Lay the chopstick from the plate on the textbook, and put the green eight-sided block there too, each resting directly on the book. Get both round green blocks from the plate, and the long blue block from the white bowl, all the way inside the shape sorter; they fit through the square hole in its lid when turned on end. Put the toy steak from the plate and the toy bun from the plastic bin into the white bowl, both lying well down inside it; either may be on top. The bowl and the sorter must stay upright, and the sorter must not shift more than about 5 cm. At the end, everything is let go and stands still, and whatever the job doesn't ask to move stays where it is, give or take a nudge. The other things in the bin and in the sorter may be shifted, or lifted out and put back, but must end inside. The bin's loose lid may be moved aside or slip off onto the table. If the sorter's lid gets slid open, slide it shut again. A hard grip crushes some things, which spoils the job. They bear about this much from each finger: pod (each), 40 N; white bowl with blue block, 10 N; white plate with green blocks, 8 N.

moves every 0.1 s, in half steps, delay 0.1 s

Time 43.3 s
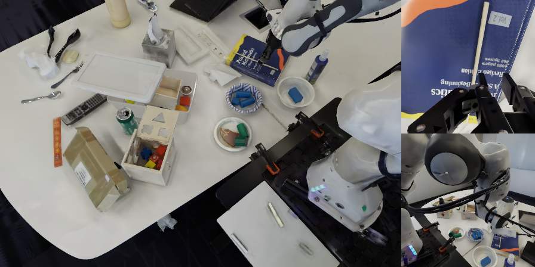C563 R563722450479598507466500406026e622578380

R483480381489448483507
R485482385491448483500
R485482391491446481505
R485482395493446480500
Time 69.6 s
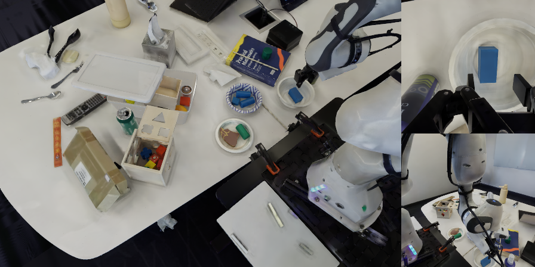C563 R603718417500600498409499459051e608555366

R487518509
R487516511
R487516513
R485514515
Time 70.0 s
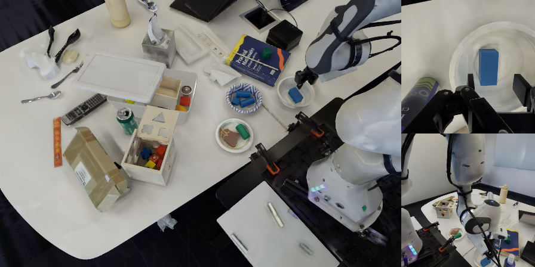C563 R603718416500600499409499460051e607555367

R485514515
R485512515
R485512515
R487512513
R491510513
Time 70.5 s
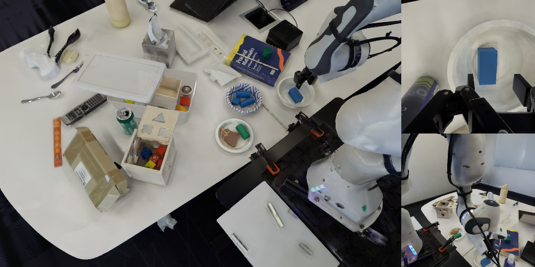C563 R602719416500600499408499460051e607555367

R497508512
R503504510
R504502506
R504500502
